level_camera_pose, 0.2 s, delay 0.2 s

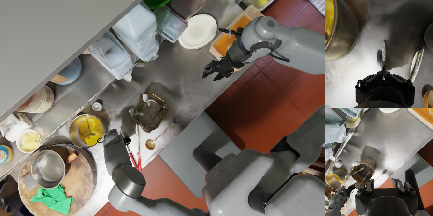R 195 868 189, -29 93 -20, 96 27 -11, 54. L -229 1306 -106, -1 100 -1, 93 1 36, 7. Camera 1319, 0 100 7, 100 0 0
R549717297471593480596527489054 L443827224499600499593501536007

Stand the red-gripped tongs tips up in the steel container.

R549717297471593480596527489055 L443826224499600499593501536000
